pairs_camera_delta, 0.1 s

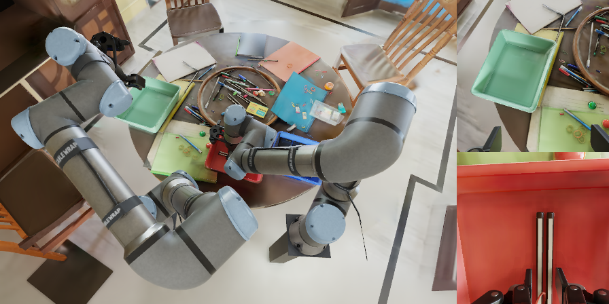R 20 16 1134, -1 47 88, 29 -84 45, 27. L -331 -214 824, 2 1 100, 100 6 -2, 87. Camera 1017, 1 -48 -88

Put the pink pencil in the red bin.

R: position x=+1 y=-8 z=-15 rotation rx=-0.1 ry=+0.0 rz=+0.0 grip=-1 | L: grip=+1
